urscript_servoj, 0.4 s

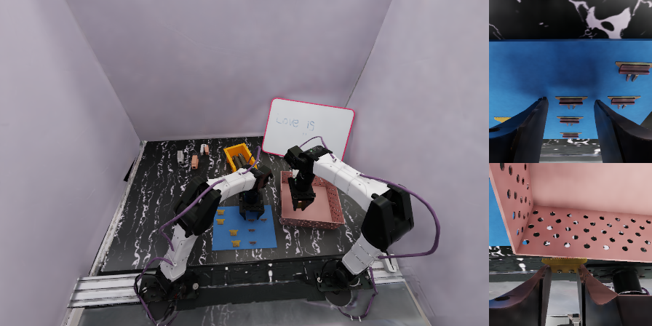R joints 27 97 82 -77 -1 27, 235 -169 131, -3 -1 -100, -1 -100 1, 25. L joints -46 124 95 -62 0 -45, 253 12 23, 0 1 -100, -1 -100 -1, 46. Camera -124 68 826, 64 -4 -76, -5 -100 1
servoj([0.4645, 1.6881, 1.4258, -1.3370, -0.0165, 0.4721]) # right
rq_move(180) # right
servoj([-0.8008, 2.1715, 1.6645, -1.0771, -0.0066, -0.7814]) # left
rq_move(121) # left

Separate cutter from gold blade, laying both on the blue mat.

servoj([0.5443, 1.7300, 1.4624, -1.3240, -0.0201, 0.5530]) # right
rq_move(255) # right
servoj([-0.7571, 1.9326, 1.6133, -1.1645, -0.0452, -0.7709]) # left
rq_move(120) # left
